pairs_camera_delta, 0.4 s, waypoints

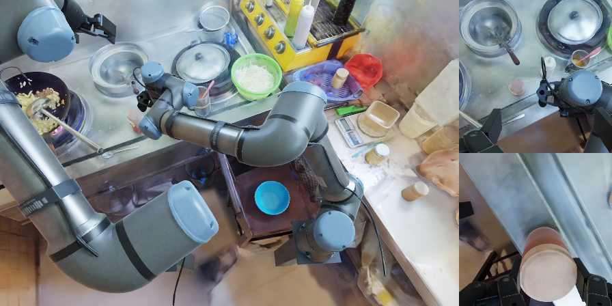R -243 -122 1100, 2 46 89, 13 -88 45, 52. L -341 -289 659, 3 -1 100, 100 3 -3, 88. Camera 999, -1 -46 -89

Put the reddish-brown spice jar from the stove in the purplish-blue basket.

R: position x=+50 y=-33 z=-50 rotation rx=+0.0 ry=-0.1 rz=+0.8 grip=-40 | L: position x=+0 y=+0 z=+0
